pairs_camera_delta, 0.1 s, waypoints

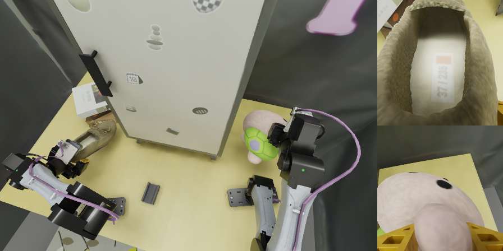R 315 18 682, 27 -32 91, 92 37 -14, 35. L -437 116 804, 20 -28 94, 83 56 -1, 73. Camera 889, 0 -50 -86

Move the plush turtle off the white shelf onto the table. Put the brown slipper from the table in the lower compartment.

R: position x=-7 y=+11 z=-56 rotation rx=+5.7 ry=+2.8 rz=+1.8 grip=-35 | L: position x=+1 y=-3 z=-24 rotation rx=-3.6 ry=-4.7 rz=+7.3 grip=-41
